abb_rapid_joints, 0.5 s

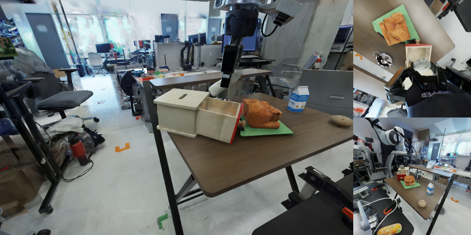R joints 15 21 1 -120 3 147 -32, 585 177 170, 8 7 -99, -71 71 0, 59. Camera 244 441 268, 85 -27 -45, -32 -95 -4
MoveAbsJ [14.6,20.9,1.5,-119.6,3.2,146.6,-31.6], vmax, fine, tool0;
g_MoveTo 59.1;

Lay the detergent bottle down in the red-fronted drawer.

MoveAbsJ [14.7,24.8,1.5,-119.2,3.2,150.1,-31.6], vmax, fine, tool0;
g_MoveTo 19.2;
